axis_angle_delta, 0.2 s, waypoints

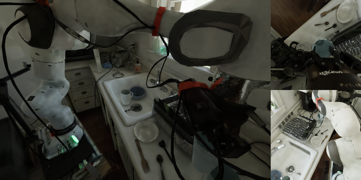R 272 -620 261, 4 -7 -100, 77 64 -2, 56. Camera -3 -599 553, 58 60 -54, 72 -70 0

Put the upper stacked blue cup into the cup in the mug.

position: -0.5 5.5 -1.2; rotation: 0.62 0.09 0.78 2.6; gripper: 8.4
